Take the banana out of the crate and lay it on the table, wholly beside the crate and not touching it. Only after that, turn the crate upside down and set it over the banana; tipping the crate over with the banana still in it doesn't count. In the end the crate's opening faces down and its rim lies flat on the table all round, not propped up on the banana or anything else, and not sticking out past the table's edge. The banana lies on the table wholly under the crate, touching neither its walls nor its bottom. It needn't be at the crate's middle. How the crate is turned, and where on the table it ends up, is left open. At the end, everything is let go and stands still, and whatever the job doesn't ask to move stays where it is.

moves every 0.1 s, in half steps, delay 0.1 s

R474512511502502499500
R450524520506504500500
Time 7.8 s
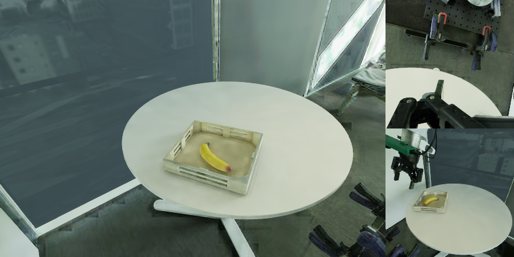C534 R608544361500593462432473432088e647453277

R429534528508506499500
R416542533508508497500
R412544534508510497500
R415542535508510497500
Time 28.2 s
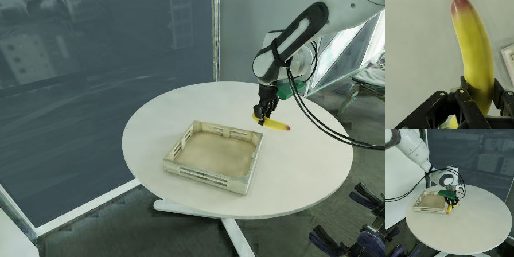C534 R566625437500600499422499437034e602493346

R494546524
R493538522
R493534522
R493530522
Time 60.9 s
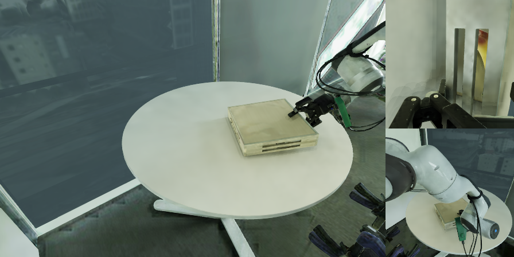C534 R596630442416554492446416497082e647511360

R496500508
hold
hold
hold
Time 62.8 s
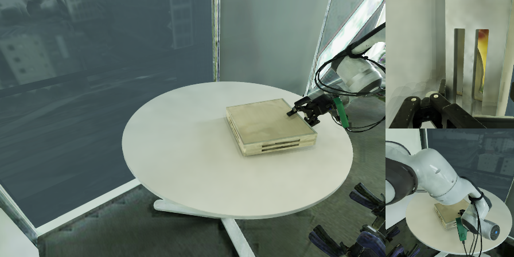C534 R595630444415552493448415497082e647512361

R522498503
R534500505
R542500504
R547500506500500500506
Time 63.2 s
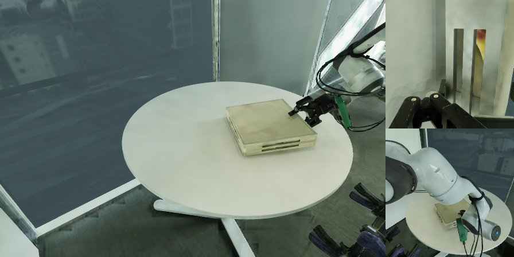C534 R598630444415553493448415497082e648512361

R552500509501498502506
R557488511502498499500
R564482511502498495500
R550456509502496489500
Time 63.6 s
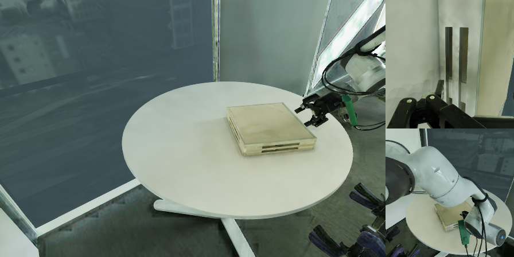C534 R604628445415552494448414498088e650511360

R536434504502496482500
R522410501500496477500
R514398493499496473500
R513390489497498469500
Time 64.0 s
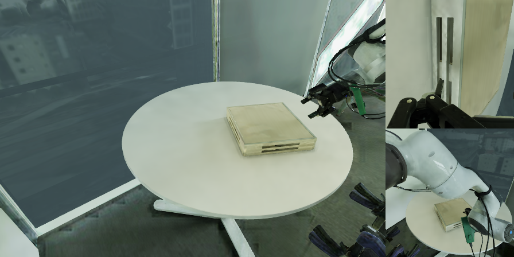C534 R609616447417556495445417495088e650503357

R512388487496500465500
R514428484496500472500
R514468486496502478500
R513506489496502484500
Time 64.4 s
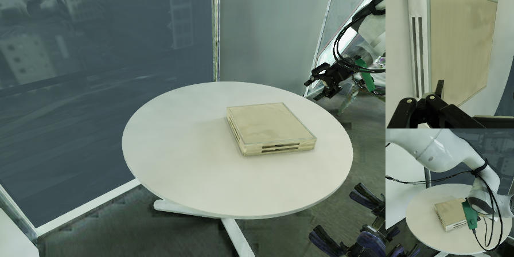C534 R609597447423564494436423493088e646490351

R514530493496502489500
R515536499497502491500
R514532503498502490500
R509524507499502492500
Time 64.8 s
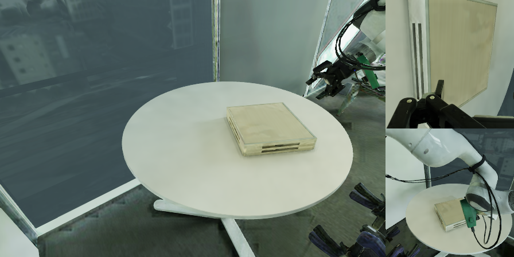C534 R610597445425566494434425494088e645487349

R503516509
R499508509
R496504508
R498500507
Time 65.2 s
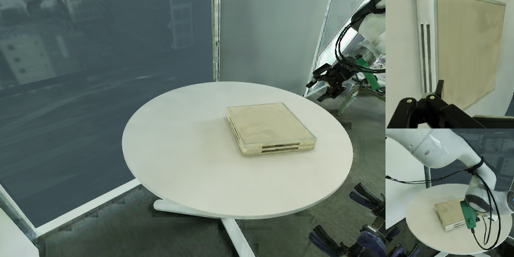C534 R611600445427569494432427495088e644487349

R498498507
R500498506
R499498504
hold
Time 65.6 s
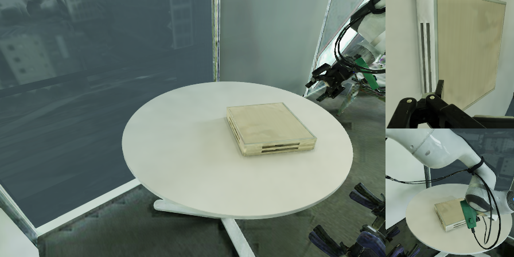C534 R611600446427569495432427495088e644487350

hold
hold
hold
hold
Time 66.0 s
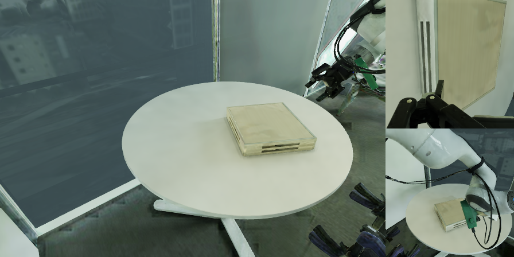C534 R610600446427569495432427495088e644488350

hold
hold
hold
hold
